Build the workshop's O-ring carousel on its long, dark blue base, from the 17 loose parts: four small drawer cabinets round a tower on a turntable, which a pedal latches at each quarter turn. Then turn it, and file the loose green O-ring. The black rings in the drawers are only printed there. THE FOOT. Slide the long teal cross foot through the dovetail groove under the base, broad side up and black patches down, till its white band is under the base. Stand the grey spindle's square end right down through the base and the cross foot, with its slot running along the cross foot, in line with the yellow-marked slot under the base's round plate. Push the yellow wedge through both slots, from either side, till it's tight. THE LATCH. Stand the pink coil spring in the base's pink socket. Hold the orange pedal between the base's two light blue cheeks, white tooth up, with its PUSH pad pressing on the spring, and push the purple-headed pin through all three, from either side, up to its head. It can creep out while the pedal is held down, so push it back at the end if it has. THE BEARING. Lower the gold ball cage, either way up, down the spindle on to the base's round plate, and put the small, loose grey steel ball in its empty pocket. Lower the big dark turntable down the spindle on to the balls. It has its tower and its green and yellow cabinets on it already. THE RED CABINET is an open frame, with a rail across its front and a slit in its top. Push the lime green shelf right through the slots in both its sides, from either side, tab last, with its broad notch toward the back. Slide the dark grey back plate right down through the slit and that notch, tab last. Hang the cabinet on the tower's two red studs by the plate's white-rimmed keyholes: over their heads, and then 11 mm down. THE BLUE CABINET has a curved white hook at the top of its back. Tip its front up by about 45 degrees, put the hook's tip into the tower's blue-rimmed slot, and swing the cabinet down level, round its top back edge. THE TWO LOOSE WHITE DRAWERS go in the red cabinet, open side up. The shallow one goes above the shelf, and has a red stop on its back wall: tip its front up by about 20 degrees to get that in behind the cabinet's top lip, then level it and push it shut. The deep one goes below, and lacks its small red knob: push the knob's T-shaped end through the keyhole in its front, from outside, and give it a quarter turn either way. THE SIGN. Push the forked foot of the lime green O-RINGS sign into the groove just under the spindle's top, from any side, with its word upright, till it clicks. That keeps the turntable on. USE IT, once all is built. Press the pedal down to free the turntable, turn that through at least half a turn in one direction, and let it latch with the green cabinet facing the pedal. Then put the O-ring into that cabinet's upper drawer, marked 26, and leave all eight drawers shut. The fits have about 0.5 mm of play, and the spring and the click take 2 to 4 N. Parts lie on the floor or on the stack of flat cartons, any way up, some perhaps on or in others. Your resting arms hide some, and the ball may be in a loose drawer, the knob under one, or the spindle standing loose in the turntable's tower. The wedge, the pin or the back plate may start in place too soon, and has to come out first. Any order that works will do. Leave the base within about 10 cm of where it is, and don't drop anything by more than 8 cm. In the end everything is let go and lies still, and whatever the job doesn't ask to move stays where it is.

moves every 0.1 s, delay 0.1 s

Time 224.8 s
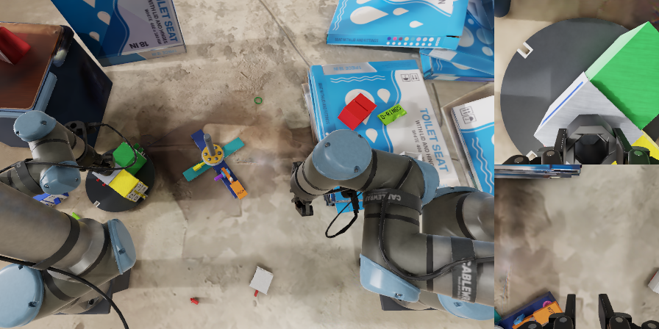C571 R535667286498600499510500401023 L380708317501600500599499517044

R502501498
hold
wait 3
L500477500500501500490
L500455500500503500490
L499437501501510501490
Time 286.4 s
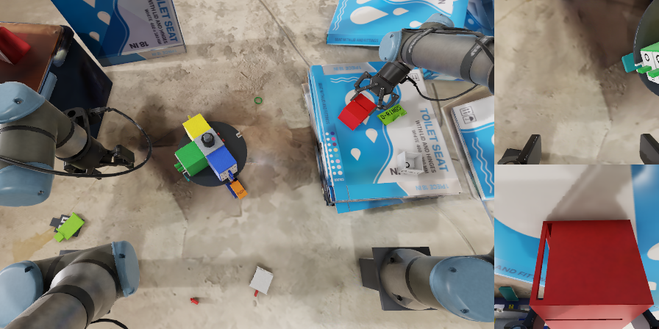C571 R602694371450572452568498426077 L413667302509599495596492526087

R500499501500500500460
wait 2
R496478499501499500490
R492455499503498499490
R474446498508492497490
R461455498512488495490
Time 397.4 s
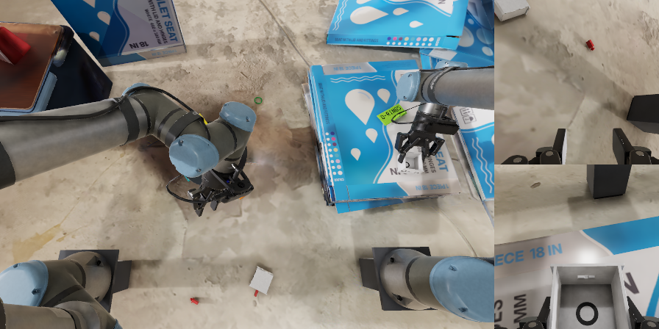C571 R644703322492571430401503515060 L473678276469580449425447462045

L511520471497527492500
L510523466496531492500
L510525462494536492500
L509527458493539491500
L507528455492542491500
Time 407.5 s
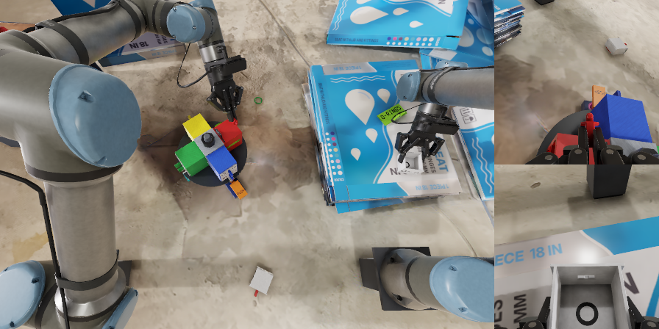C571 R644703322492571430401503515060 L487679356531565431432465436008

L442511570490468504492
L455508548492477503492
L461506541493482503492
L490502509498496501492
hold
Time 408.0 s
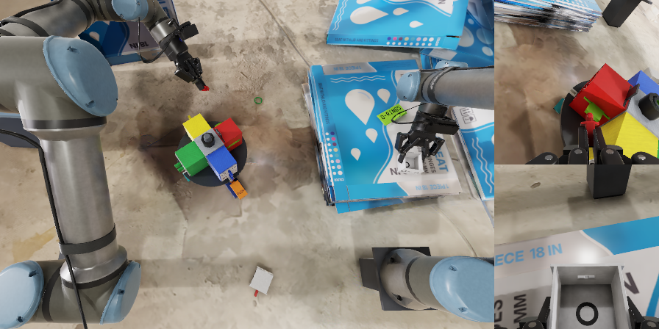C571 R644703322492571430401503515060 L464683383555559441466451420008

hold
hold
hold
R499477500
R498454501
R485443507506501496490
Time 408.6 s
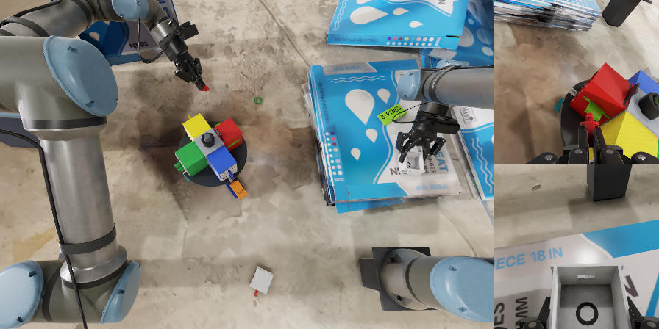C571 R643699322492571430401503515060 L464683383555559441466451420008

R473449511510502493490
R460458515514502489490
R456462517515502488490
R452466518517502486490
R452466518517502486490
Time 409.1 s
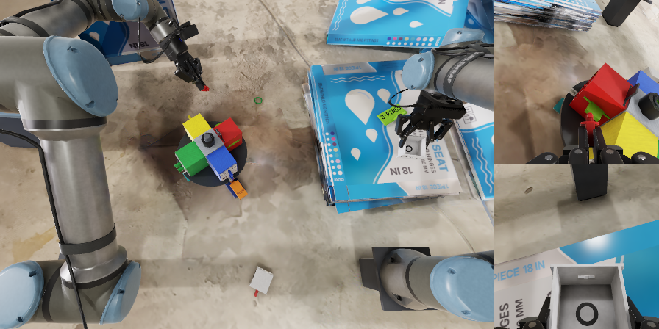C571 R629678328501583444403514519060 L465683383555559441466451420008

R470478511511502491490
R488491505504501497490
hold
hold
hold
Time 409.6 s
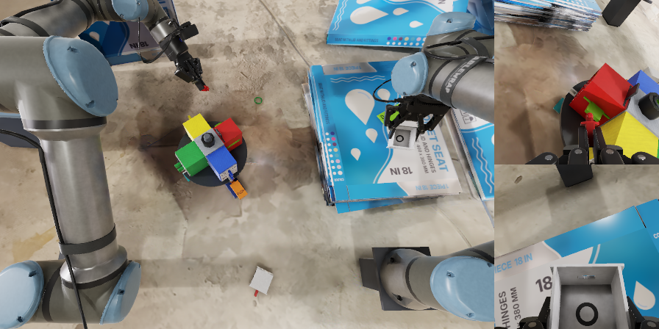C571 R619671331508588454405521522060 L465683383555559441466451420008

hold
R499500502501500500490
R495503509503501499490
R489508519506501497490
R482513529509502496490
R475516537512503495490
R468518545515504496490
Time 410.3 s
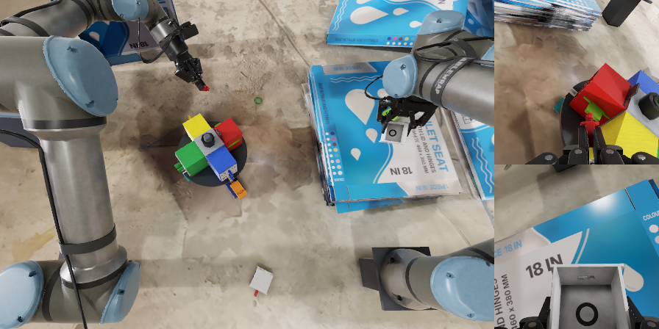C571 R613675341511592463406522527060 L465683383555559441466451420008

R460520551518505496490
R452521555520507497490
R444520557522508498490
R436518558524509500490
R428516557525510502490
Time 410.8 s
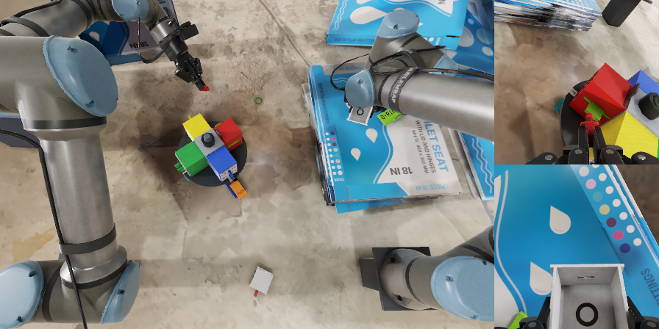C571 R591684365512599493411514543060 L465683383555559441466451420008

R421513554526512505490
R416510549525512509490
R411506542525513512490
R408503535524513515490
R407499526523513517490
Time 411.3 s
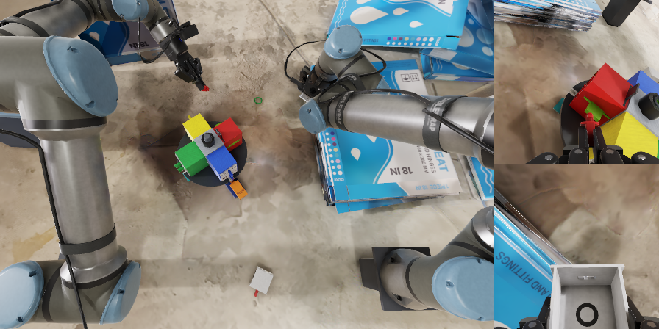C571 R552688387500595532422480560060 L465683383555559441466451420008

R408496518521512520490
R410493509519512522490
R414492502517512524490
R421490495514511524490
R428489490512509524490
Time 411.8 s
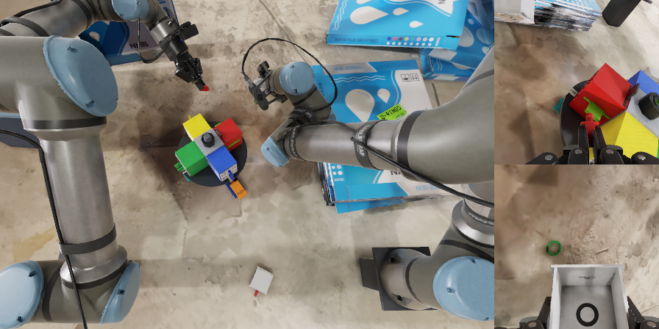C571 R511684391478577560449438560060 L465683383555559441466451420008

R435489485510508524490
R443490483508507523490
R451491481506506521490
R460491482504504518490
R469493484503503515490
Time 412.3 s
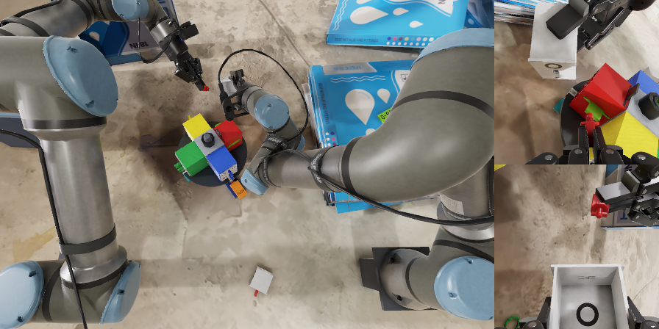C571 R488680384462560571478420556060 L465683383555559441466451420008

R479495488502502511490
R487498492501501507490
R494499496
R498500499
hold
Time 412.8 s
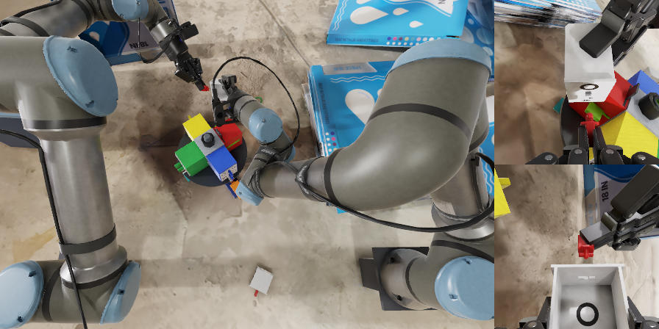C571 R480678380456553573491417554060 L465683383555559441466451420008

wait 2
L501500499
L502500499
L503500499
L503499500
L503499499
L503499499
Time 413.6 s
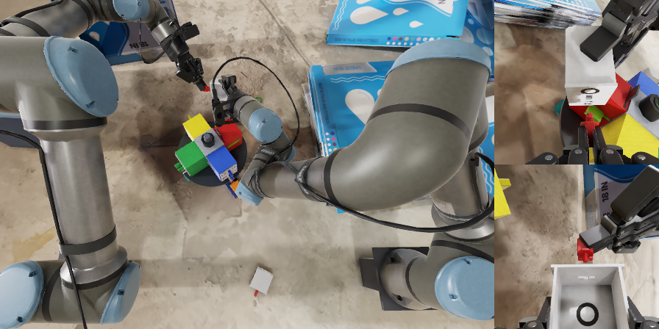C571 R480678380456553573491417554060 L466683383555559441465451420008

L502499499
L502499500
L502499500
L502499500
L502499500
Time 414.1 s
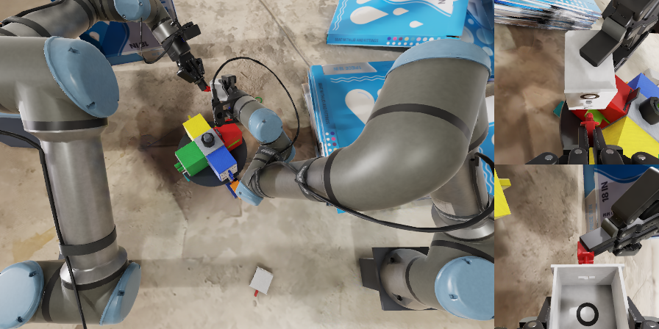C571 R480678380456553573491417554060 L467682383555559441465452420008

L503499500
L503499499
L503499499
L502499499
L502500499
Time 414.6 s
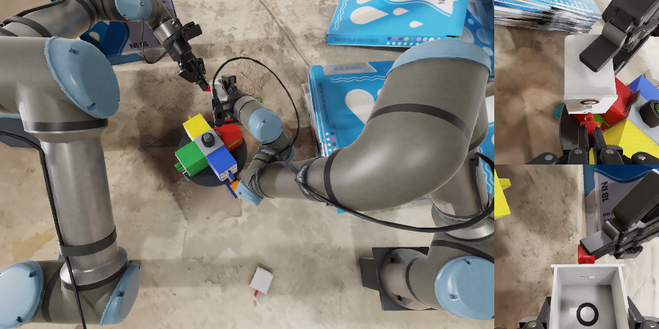C571 R480678380456553573491417554060 L468682382555559441465452420008

L502500500
L502500500
L502499500
L502500499
L503500499
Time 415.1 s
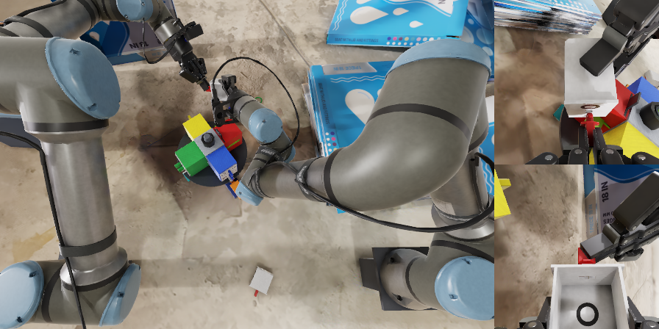C571 R480678380456553573491417554060 L469681382555559441465452420008

L503500499
L503499499
L502499499
L502499499
L502500499
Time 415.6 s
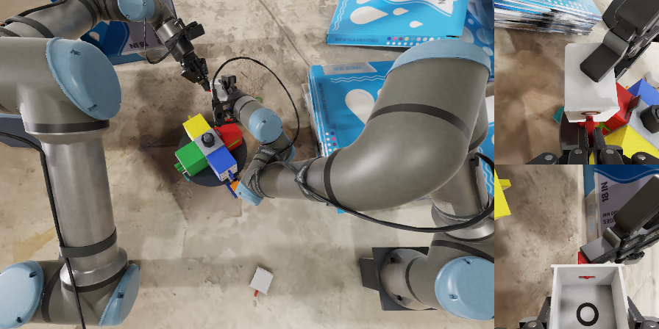C571 R480678380456552573491417554060 L470681382555559441466452420008

L503500499
L503500499
L503499500
L502499500
hold
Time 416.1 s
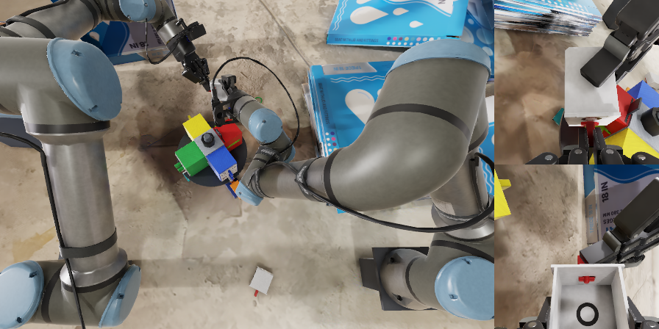C571 R480678380456552573491417554060 L471681382555559441466452420008

L500500500
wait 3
R500500500494502501490 L500500500503499499492
R500500500489503502490 L500500500506498499492
R500499500485504504490 L500499500508498498492
R500499500485504504490 L500499501507498498492
R500499500485504504490 L500499501507498497492
R500499499485504504490 L500499501507498497492
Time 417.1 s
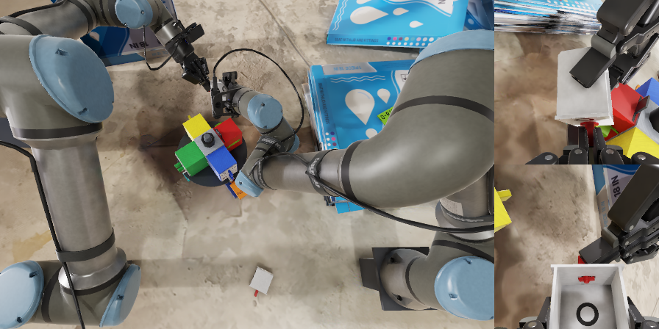C571 R480679380458564564497428569060 L471681382557563448467460415008

R499499499485504504490 L500499500508498498492
R499499499484504504490 L500499501508498498492
R499498500484504504490 L500499501508497498492
R499498500485504505490 L500498501508497497492
R499498499485504504490 L500498501508497497492
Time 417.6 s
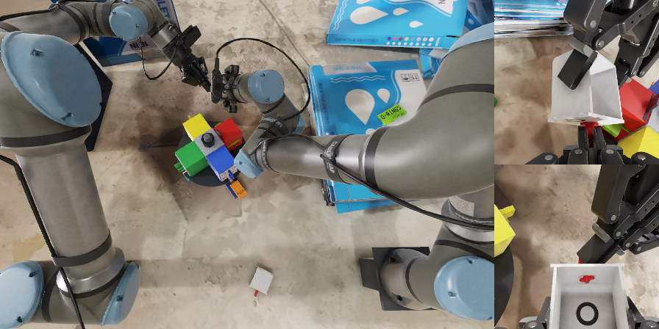C571 R480679380457576548507450586060 L471681382561568459469473409008

R499498499485504504490 L500499501507498498492
R500498499485504504490 L501499501507498498492
R499498500485504505490 L500499501508498498492
R499497499485504505490 L500499501508498497492
R499498500485504504490 L500499501508498497492
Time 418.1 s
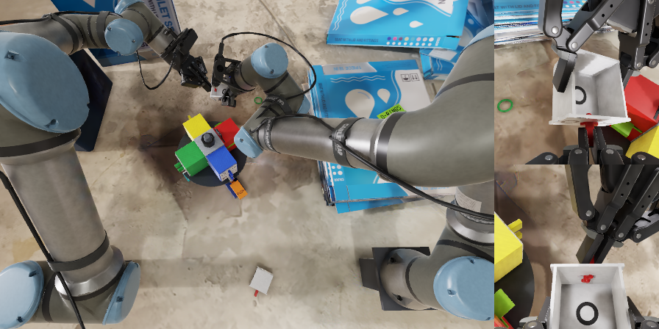C571 R480679380455583532515472595060 L471681382565570469471486405008

R499499499485504504490 L500500500508498498492
R498499500485504504490 L499500501508497498492
R499499499485504504490 L500500500507497498492
R499499500485504504490 L500500501507498498492
R499499499490503503490 L500499500505499499492
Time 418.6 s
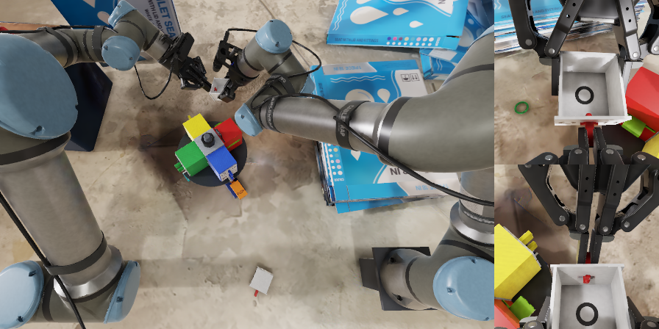C571 R480679379452586516522494597060 L471681382567571479474497404008

R499499500496501502490
hold
hold
hold
hold
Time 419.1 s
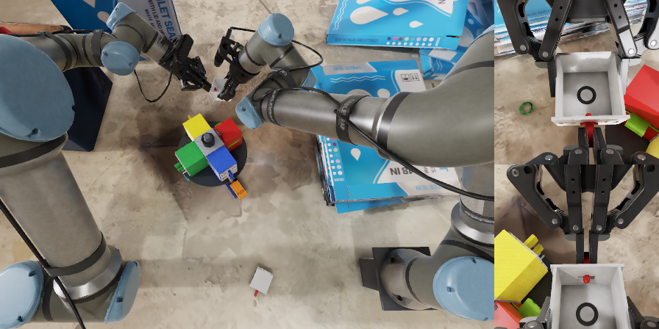C571 R480679379450586511524501597060 L471681382568571482474500403008

R499499500500500500516
R499499500500500500516
R499499500500500500516
R499499500500500500512
hold
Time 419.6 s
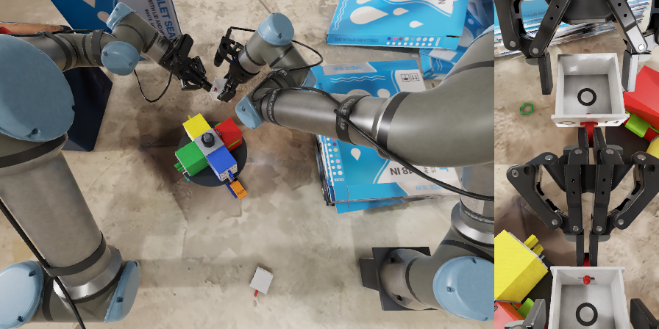C571 R480678379450586511524501597076 L471681382568571482474500403008

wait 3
R512480496500500500508
R523461493500499500508
R527449480501493500508
R522452470501488499500
R516458457501482499500
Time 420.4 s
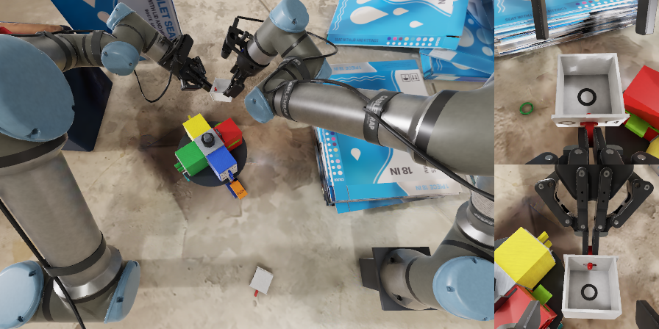C571 R487666375450586509519501598084 L471681382568571482474500403008

R512461452501480499500
R510465448501478499500
R511465448501479498500
R507477467500487499500
R503490486500494500500
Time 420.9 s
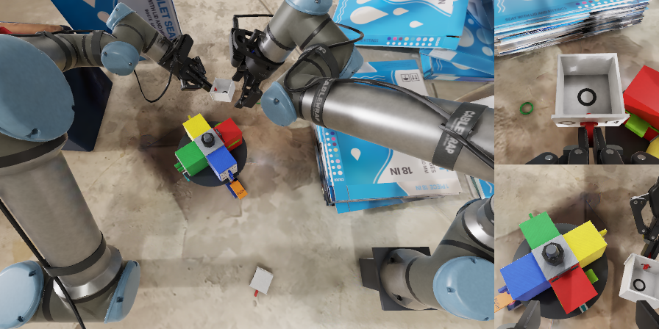C571 R493648351452588494486499599084 L471681382568571482474500403008

hold
hold
hold
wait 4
R497505495
R488519480500496499500
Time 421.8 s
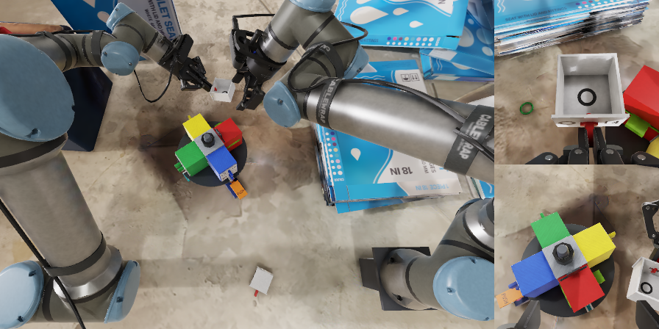C571 R493648351452587493485499599084 L471681382568571482474500403008

R477541456500490499500
R470562431500484499500
R470577408500480499500
R477584389500476499500
R490587375500473499500
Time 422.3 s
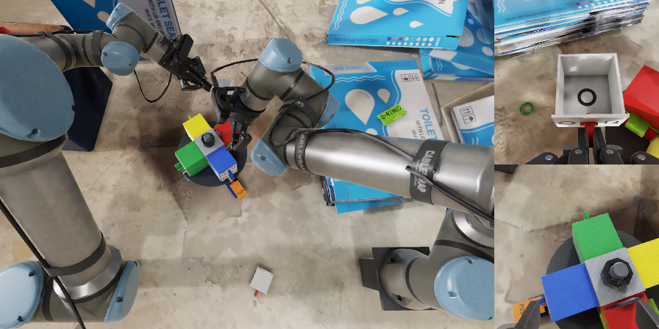C571 R483672324455588484465500594084 L471681382568571482474500403008

R507585368500472499500
R525578368501471499500
R542567374501471499500
R555555386501472499500
R562542402500475499500
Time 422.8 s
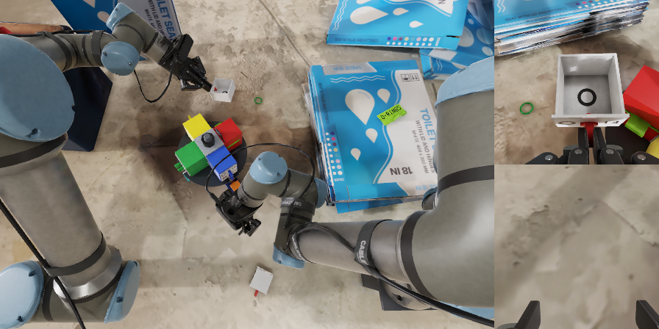C571 R491707266468589467428499569084 L471681382568571482474500403008

R563530420500478499500
R557519439500481499500
R545511457500485499500
R529505475500491500500
R513502490500496500500
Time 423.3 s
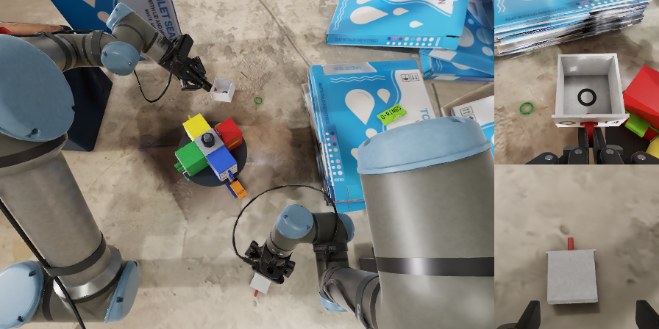C571 R518718234481589459410500543084 L471681382568571482474500403008

R504501498
hold
hold
hold
R499505497
R497510495
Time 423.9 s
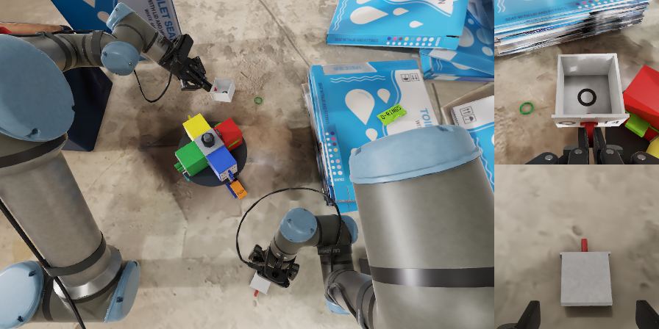C571 R519719234481589458409500542084 L471681382568571482474500403008

R496514493
R497514493
R498509495
R498509496
R498508496
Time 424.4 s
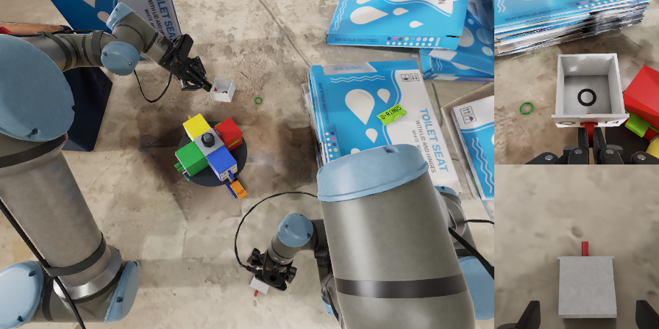C571 R517724231481589458409500542084 L471681382568571482474500403008

R498510496
R498508496
R498508496
R499508496
R499507497
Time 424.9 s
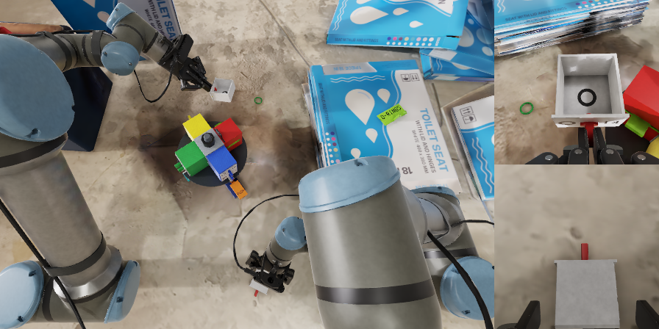C571 R516728229481589458409500542084 L471681382568571482474500403008

R499506497
R498506497
R499506497
R499505498
R500504498
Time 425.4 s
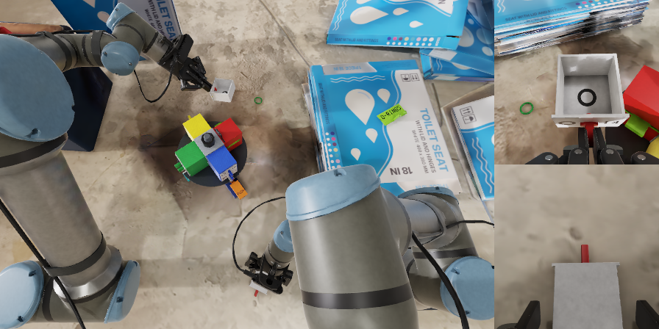C571 R516730228481589458409500542084 L471681382568571482474500403008

R499504498
R499504498
R499503498
R499503498
R500503498
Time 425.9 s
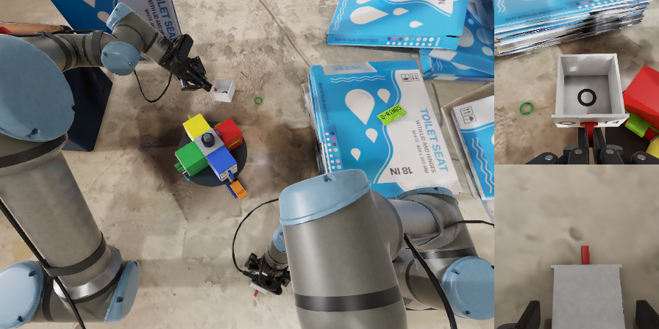C571 R516732228481589458409500542084 L471681382568571482474500403008

R500503499
R500503499
R499503499
R499503498
R499502498
